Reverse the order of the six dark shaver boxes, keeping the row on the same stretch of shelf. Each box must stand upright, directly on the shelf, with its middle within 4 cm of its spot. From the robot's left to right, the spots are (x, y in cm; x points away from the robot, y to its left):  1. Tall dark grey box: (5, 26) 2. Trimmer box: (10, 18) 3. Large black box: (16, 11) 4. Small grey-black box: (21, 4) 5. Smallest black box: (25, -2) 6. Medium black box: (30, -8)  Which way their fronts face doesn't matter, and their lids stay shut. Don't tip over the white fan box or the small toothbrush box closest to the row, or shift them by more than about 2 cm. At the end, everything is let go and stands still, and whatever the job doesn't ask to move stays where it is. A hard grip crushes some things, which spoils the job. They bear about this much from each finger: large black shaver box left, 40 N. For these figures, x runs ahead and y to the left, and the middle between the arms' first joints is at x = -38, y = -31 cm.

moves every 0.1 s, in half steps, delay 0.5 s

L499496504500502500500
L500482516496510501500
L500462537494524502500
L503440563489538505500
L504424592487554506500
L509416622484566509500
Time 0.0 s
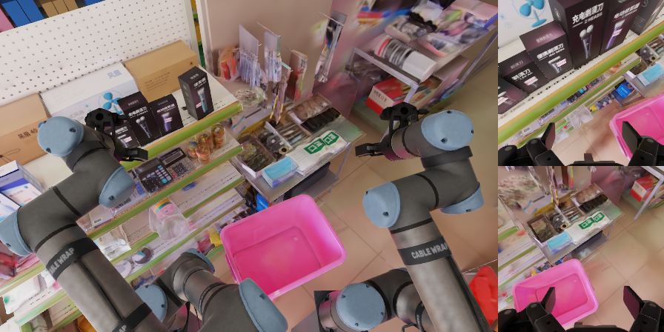C555 R587665379498587549600500502088 L405667375497588547600500505088

L516416649482578509500
L527426673480586510500
L540442690480592510500
L554462699480592510500
L569484699481592507500
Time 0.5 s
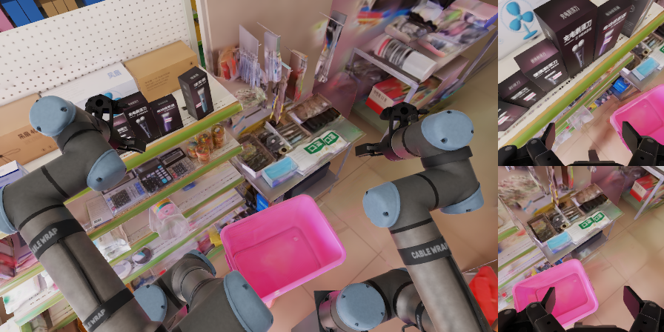C555 R587665379498587549600500502088 L405661381502590544600502491088

L578502688483586507500
L581516667485576506500
L575524639488564503500
L561524602492548502500
L543518565494530502500
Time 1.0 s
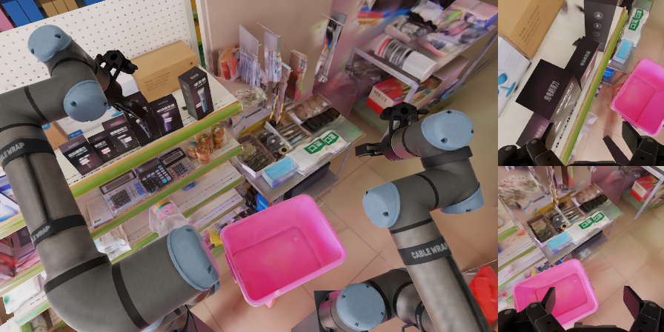C555 R587665379498587549600500502088 L410650410516595529583503445088

L525512537496518501500
L514506519498510501500
L506504509
L504502505
hold
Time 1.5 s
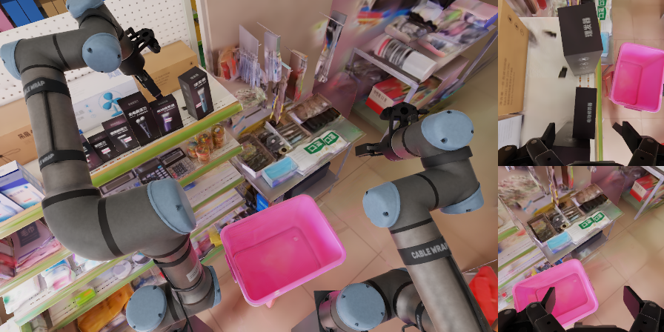C555 R587665379498587549600500502088 L420652430521596517561500421088

hold
hold
hold
hold
hold
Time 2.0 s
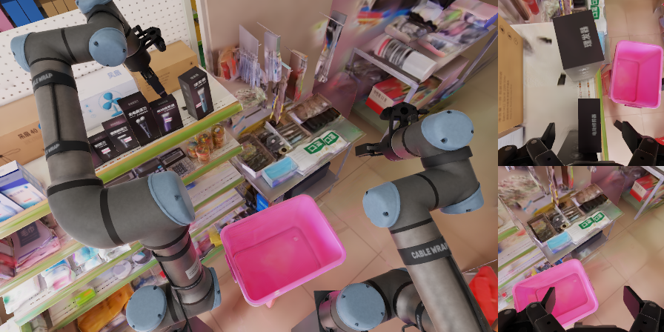C555 R587665379498587549600500502088 L422653434522597514556500417088

L499512498500498500475
L499524496500498500475
L498534494500498500475
L498540492
L498544494500498500486
L496546495
L496548495
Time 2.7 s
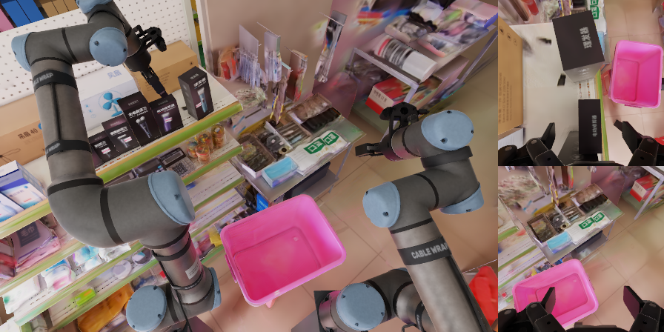C555 R587665379498587549600500502088 L422654434522597514556499417088

L497548497
L497548497
L497548497
L498542499
L498536499
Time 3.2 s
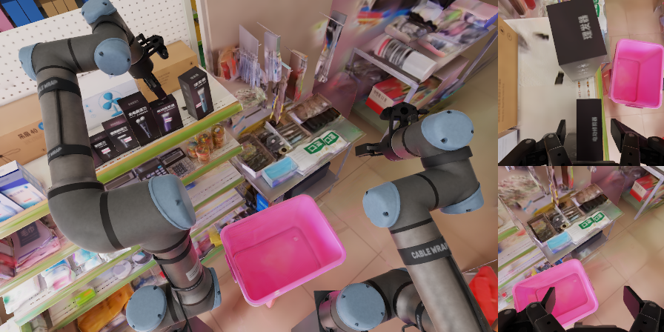C555 R587665379498587549600500502088 L423660433522597514556499417063

L498528499
L498520499501500502460
L498512499501500502460
L498506499501500502460
hold
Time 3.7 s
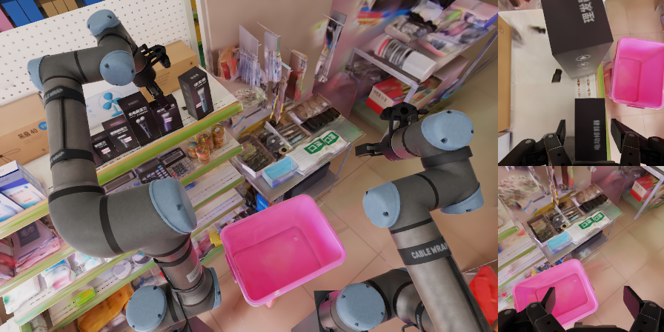C555 R587666379498587549600500502088 L423667433522597514557499418063

L499502498502500499460
L500502500502500499461
L506498507502498499461
L511492516500496500461
L517492524
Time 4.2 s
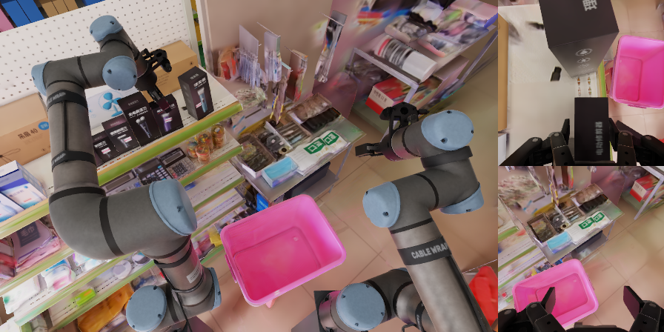C555 R587666379498587549600500502088 L422670433521597514557500418046

L524492533500494500490
L525494537500494500490
L529496538500494500490
L531496539
L533498537
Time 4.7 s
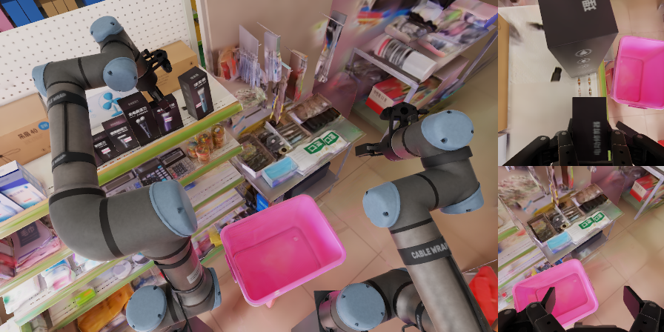C555 R587666379498587549600500502088 L423670433521597515557500418040

L537498536
L538498533
L538498533
L538498533
L540500533
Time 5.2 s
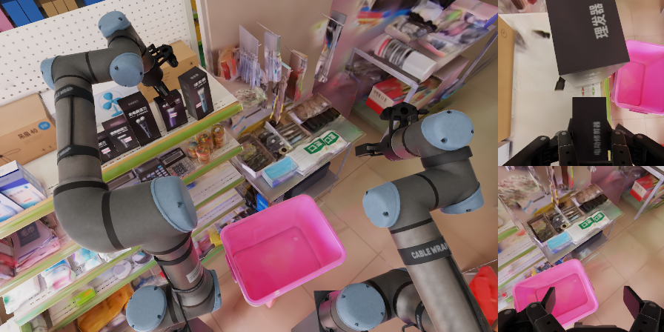C555 R587666379498587549600500502088 L427669439521597516559500420040

L540500533
L540500533
L540500533
L540498533
L540498533
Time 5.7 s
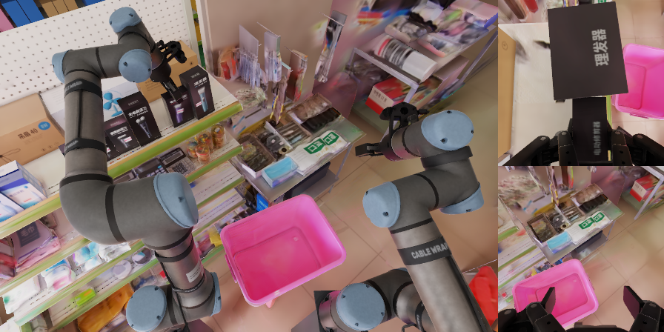C555 R587666379498587549600500502088 L433669444520597516560500420040

L540498533
L539500531
L534504526
L527508522
L518508514499498498520
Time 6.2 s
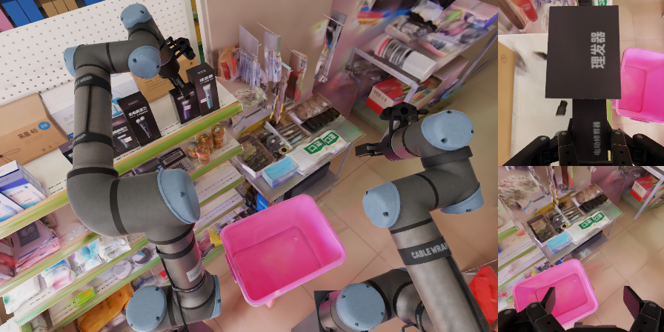C555 R587666379498587549600500502088 L438669448520597516560500420040

L511506509499498498520
L506504507500498500520
L504502505500500500520
L503492503500500500519
L501482502
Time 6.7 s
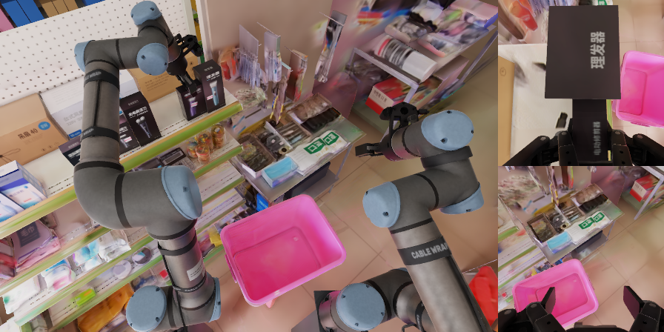C555 R587666379498587549600500502088 L444670452520597516560500420040

L498458501
L497436497
L477412484498500501509
L458394468498500501509
L443396460498500501509
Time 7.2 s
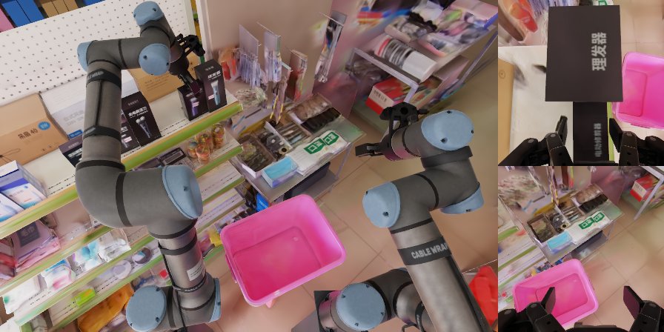C555 R587666379498587549600500502088 L444669453521597516560500420059

L435404453500500500509
L451432464
L466454474
L481472484
L489484491
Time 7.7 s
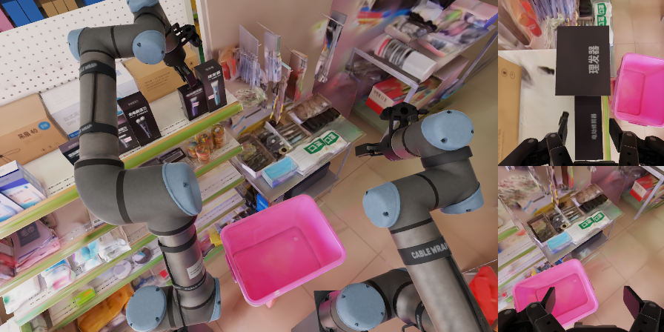C555 R587666379498587549600500502088 L442659451521597516560500420062

L495490495
L495494497
L498496499
hold
hold
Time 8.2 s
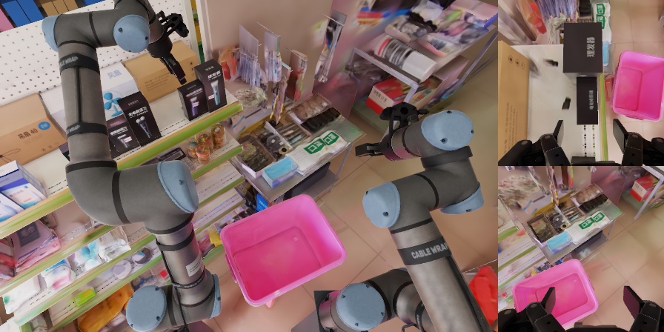C555 R587666379498587549600500502088 L436650446521597516560500420068

hold
hold
hold
L474502488
L410502458497502505500
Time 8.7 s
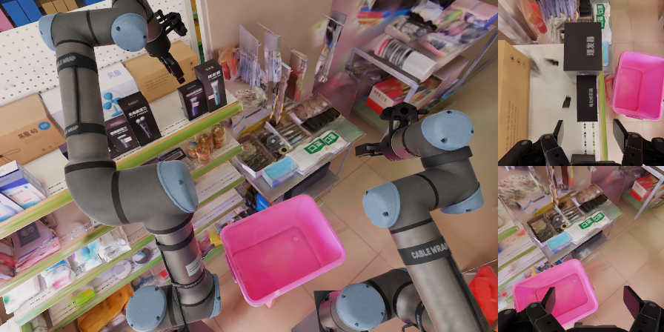C555 R587666379498587549600500502088 L435649446521597516560500420068

L326504411496502507500
L255510356492504510500
L290510371494504510500
L280514340492506508500
L303518332492506508500
L351516365493504506500
L383514385495504504500
L430510426
L458508453
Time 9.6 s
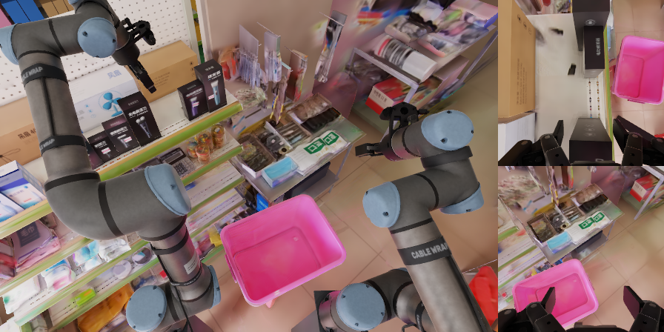C555 R587666379498587549600500502088 L411649433517598514559501419068

L479504475
L491504488
L494502493
L497502497
hold
